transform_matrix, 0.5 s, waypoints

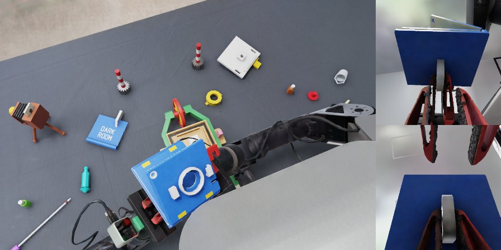R 268 40 322, -17 71 69, -97 -22 -1, 10. L 256 88 278, 8 -46 88, -97 -22 -2, 23. Camera 169 79 783, 37 -16 -91, -40 -92 0
right matrix: -0.150 -0.975 -0.166 0.268 0.672 -0.223 0.706 0.040 -0.725 -0.006 0.689 0.322; gripper: 0.010
left matrix: -0.206 -0.975 0.084 0.256 0.858 -0.221 -0.463 0.088 0.470 -0.023 0.883 0.278; gripper: 0.023

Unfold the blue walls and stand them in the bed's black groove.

right matrix: -0.148 -0.975 -0.166 0.269 0.678 -0.223 0.701 0.040 -0.720 -0.009 0.694 0.324; gripper: 0.000
left matrix: -0.202 -0.975 0.088 0.263 0.859 -0.220 -0.462 0.065 0.470 -0.018 0.882 0.321; gripper: 0.022
